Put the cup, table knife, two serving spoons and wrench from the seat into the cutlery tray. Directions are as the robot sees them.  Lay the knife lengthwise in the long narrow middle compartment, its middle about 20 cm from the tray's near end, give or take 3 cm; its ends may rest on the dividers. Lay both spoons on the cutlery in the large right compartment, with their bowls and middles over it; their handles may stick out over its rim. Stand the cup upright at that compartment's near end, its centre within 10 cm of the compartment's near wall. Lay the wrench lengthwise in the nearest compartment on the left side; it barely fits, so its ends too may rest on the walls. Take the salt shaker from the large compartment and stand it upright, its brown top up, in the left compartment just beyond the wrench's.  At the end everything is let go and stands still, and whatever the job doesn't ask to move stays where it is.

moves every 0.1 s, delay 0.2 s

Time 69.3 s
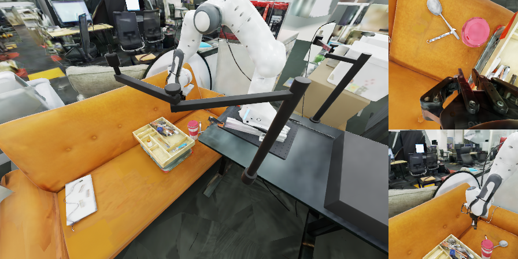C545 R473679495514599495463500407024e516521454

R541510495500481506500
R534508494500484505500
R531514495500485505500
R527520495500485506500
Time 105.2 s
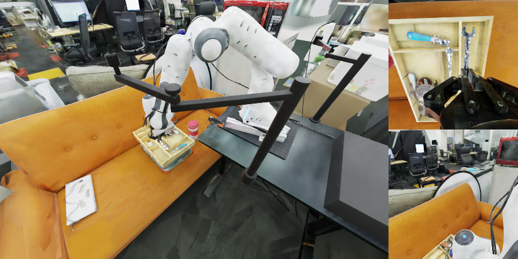C545 R432689411497600499425497434011e505535405

R490531494501498499490
R491530495
R492525495
R494521495
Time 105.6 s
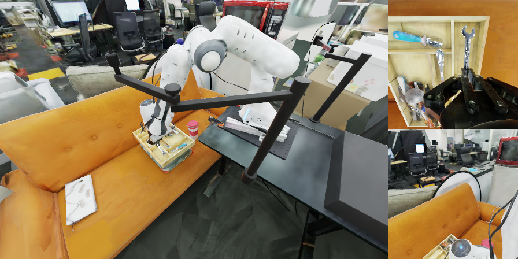C545 R430695408497600499426497432011e504542403

R495516497
R496513498
R497512499
R498511499
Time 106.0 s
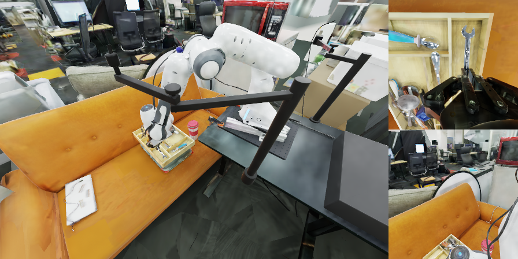C545 R429701407497600500427498432011e503548402

R498511500
R499510500
R499507500
R499504500
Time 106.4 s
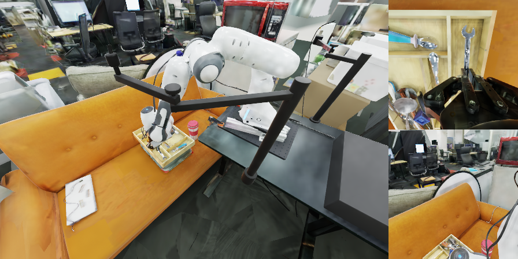C545 R429704407497600500427498432011e503551402

R498502500
hold
hold
hold
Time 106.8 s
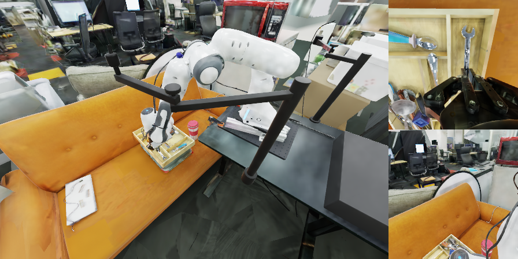C545 R429706407497600500427498432011e503553402

hold
hold
hold
R501500498
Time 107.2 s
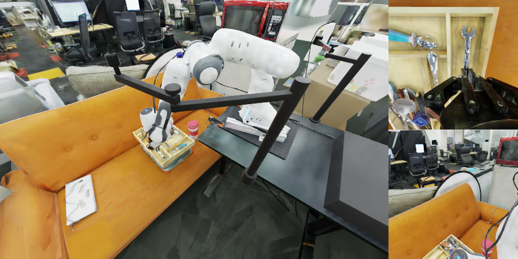C545 R428706407498600500427499432011e503553403

R501500498
hold
hold
hold
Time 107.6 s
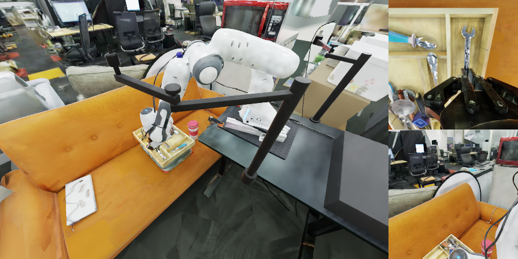C545 R428706407498600500427498432011e503553403

hold
R501501500
R501504500
R502506500
R502508499
R501508499
R499508499
R498508499
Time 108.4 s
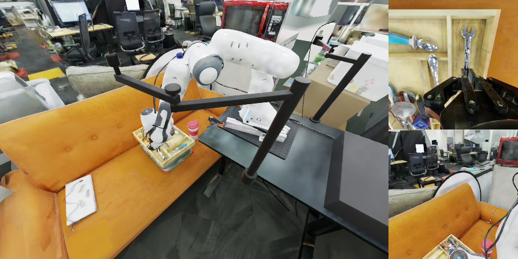C545 R430707406499600500427499432011e503554403

R497508499
R497508499
R497508500
R497507500
